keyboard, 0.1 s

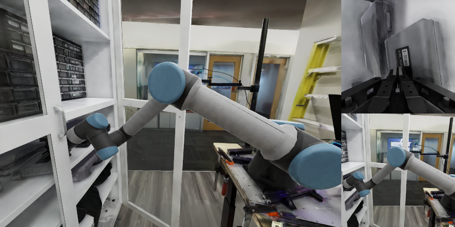R -536 316 519, -83 56 -3, 55 83 2, 1. Camera 371, 1 21 98, 100 -4 0

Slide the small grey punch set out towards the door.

> f2 x1
